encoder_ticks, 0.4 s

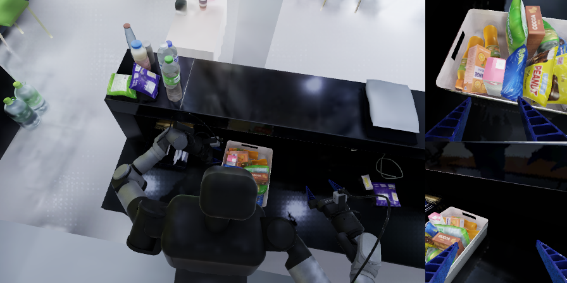R joints 75 -51 -51 -125 12 -41 -10, 245 -422 315, 90 35 -27, 37 -93 2, 103. L joints -46 44 -32 -97 88 65 134, 403 3 165, 7 -76 -64, -100 -10 0, 63. Camera -132 10 1352, 46 3 -89, 10 -100 2
2899,1470,1464,629,2181,1584,1937,103,1525,2548,1684,948,3045,2783,3578,63

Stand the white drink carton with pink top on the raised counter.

2899,1470,1464,629,2181,1584,1937,103,1496,2464,1634,1032,3006,2755,3608,60
